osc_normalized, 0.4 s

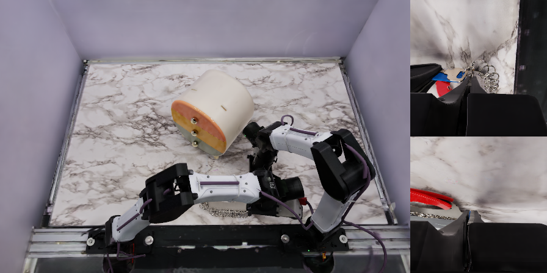R 159 -125 23, -26 18 -95, -17 -98 -14, 3. L 101 -117 36, 9 -17 -98, -98 15 -12, 3. Camera -164 38 965, 49 0 -87, -1 -100 0

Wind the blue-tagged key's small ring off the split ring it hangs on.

[-0.003, 0.003, 0.005, 0.007, 0.002, -0.001, 1.00, 0.006, 0.001, 0.000, 0.000, 0.000, 0.000, 1.00]
